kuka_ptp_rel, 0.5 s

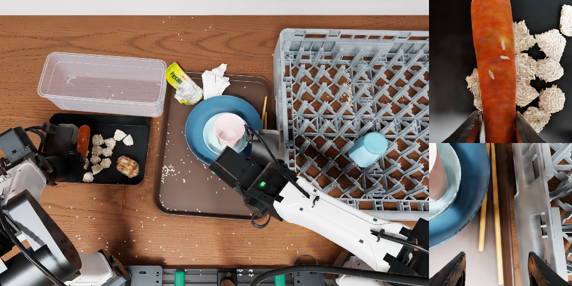R joints 53 86 53 -45 32 53, 249 -84 117, 52 -19 -83, -14 -98 14, 44. L joints 34 91 42 -24 22 35, 285 371 47, 44 -14 -89, -11 -99 10, 22. Camera 16 29 913, 34 0 -94, 0 -100 0

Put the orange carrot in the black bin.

R: PTP_REL {A1 -0.02, A2 1.43, A3 -2.64, A4 4.12, A5 -0.17, A6 -0.15}
R: GRIP(43.5)
L: PTP_REL {A1 -0.01, A2 -0.18, A3 -0.19, A4 -0.02, A5 0.01, A6 -0.01}
L: GRIP(0.0)
